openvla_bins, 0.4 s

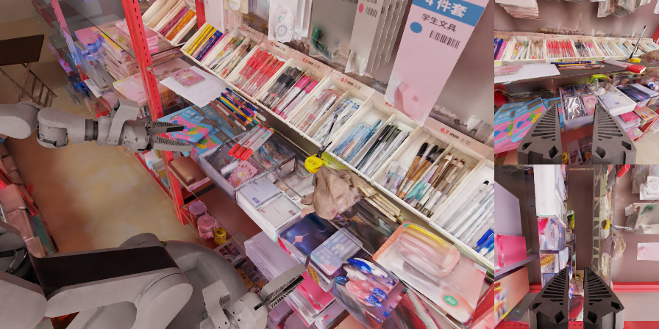R 115 250 764, 80 -43 42, -1 -71 -70, 37. L -188 -81 1003, 85 4 52, 38 64 -67, 88. Camera 840, -1 -71 -70

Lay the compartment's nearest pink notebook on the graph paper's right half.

128 128 128 128 128 128 80 156 152 136 133 132 117 188
